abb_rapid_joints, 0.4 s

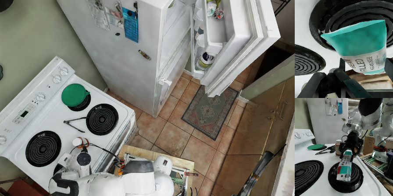R joints 74 -2 29 -140 85 167 -98, -111 564 77, -37 55 -75, -85 -52 4, 63. Camera 101 75 1159, 34 8 -94, 23 -97 0
MoveAbsJ [74.4,-1.9,29.1,-140.5,85.1,166.6,-97.6], vmax, fine, tool0;
g_MoveTo 62.8;

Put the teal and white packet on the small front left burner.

MoveAbsJ [74.7,1.8,29.3,-138.5,91.9,168.6,-105.8], vmax, fine, tool0;
g_MoveTo 24.2;
